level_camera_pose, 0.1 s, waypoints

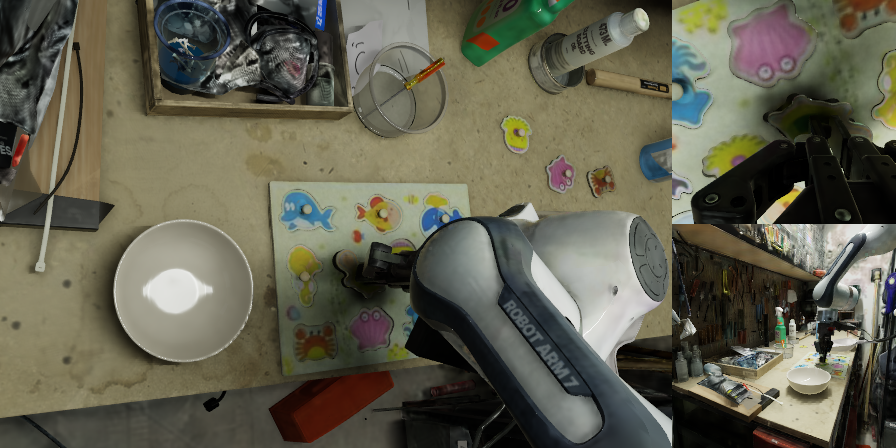R 416 682 72, -16 99 3, -96 -16 24, 11. Camera 715, 47 87 16, 88 -48 0
R604670268484599503404484524011

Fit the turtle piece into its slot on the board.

R604671268484599503404484524001
